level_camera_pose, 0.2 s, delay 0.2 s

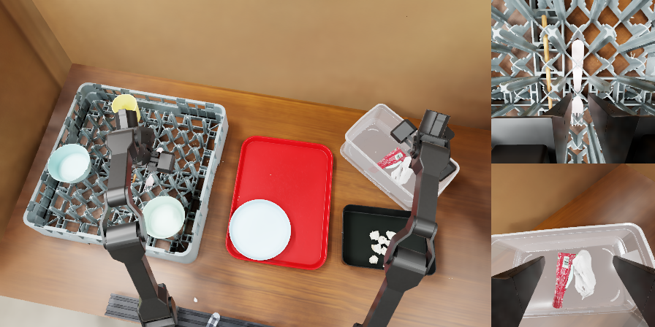R 511 1001 468, 42 80 42, 63 8 -77, 86. L -295 1070 452, 3 98 19, 98 1 -19, 19. Camera 1158, 0 92 39, 100 0 0
R628750367542580542563508423086 L426767363503598519598501481019

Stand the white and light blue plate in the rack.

L433749363503597525595505469075
